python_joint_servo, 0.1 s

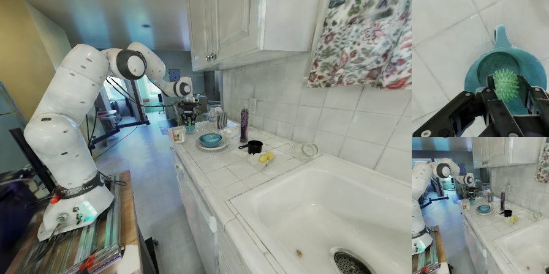R joints 17 37 15 -84 -11 117 -22, 618 339 284, -3 -1 -100, -84 54 2, 31. Camera 214 -600 585, 46 80 -38, 85 -52 -7
arm.servo_j([0.293, 0.652, 0.269, -1.460, -0.189, 2.050, -0.392])
arm.gripper.move(0.031)

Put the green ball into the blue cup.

arm.servo_j([0.289, 0.648, 0.267, -1.511, -0.195, 2.126, -0.387])
arm.gripper.move(0.000)
